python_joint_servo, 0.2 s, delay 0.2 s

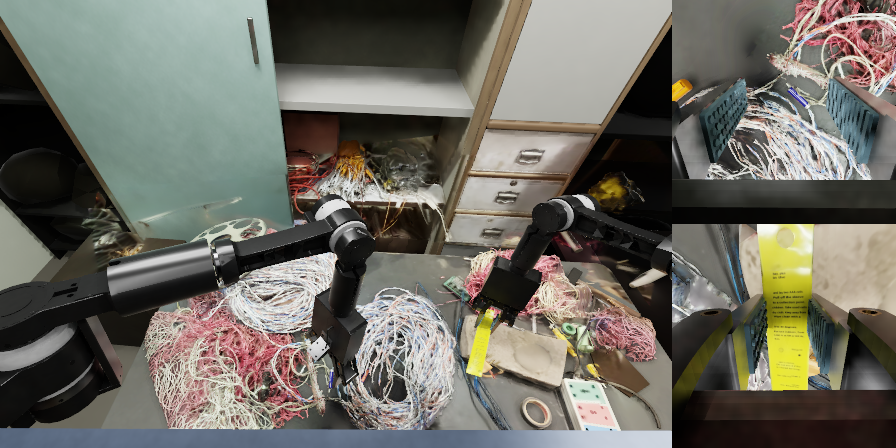R joints -21 48 -61 87 75 50, 506 -381 83, -10 4 -99, -50 -86 1, 26. L joints 15 106 -48 101 -93 -15, 366 16 157, -10 13 -99, 77 64 0, 57. Torso joints 351. Base. Camera 107 -1 836, 71 0 -70, 0 -100 0
right.servo_j([-0.368, 0.840, -1.073, 1.523, 1.303, 0.867])
right.gripper.move(0.026)
left.servo_j([0.262, 1.856, -0.830, 1.770, -1.615, -0.255])
left.gripper.move(0.057)
torso.move(0.351)
base.move(0.000, 0.000, 0.000)

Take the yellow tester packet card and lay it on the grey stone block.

right.servo_j([-0.378, 0.642, -1.077, 1.568, 1.296, 0.552])
right.gripper.move(0.015)
left.gripper.move(0.058)
